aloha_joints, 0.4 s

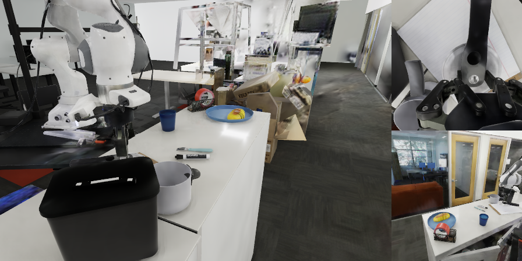R joints -58 24 1 -118 0 140 -69, 321 -494 77, -2 1 -100, -19 98 2, 47. Camera 496 -1098 409, 5 92 -38, 100 -5 0
[-1.009, 0.410, 0.020, -2.051, -0.001, 2.444, -1.204, 0.56]

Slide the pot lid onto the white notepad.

[-1.022, 0.493, 0.032, -2.016, 0.016, 2.507, -1.232, 0.08]
